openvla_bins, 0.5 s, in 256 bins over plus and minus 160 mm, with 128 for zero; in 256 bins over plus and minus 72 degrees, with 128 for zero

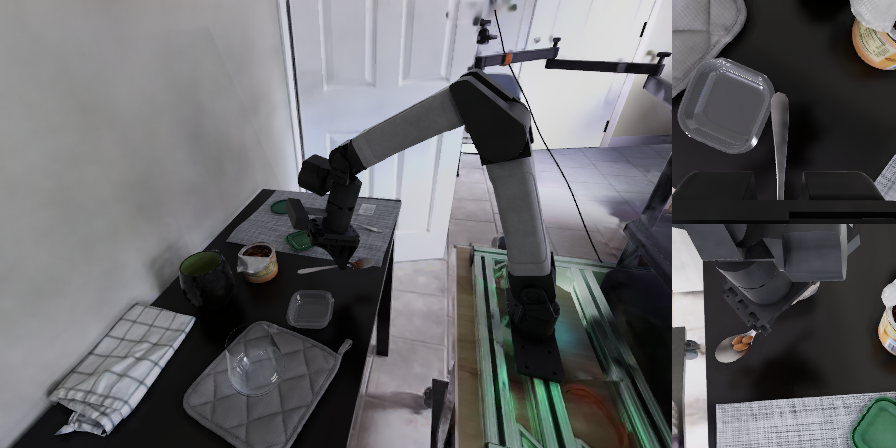R 16 88 746, -25 89 39, -29 -46 84, 6. Camera 544, -5 -84 -54

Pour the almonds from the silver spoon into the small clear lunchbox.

128 128 128 128 128 129 0
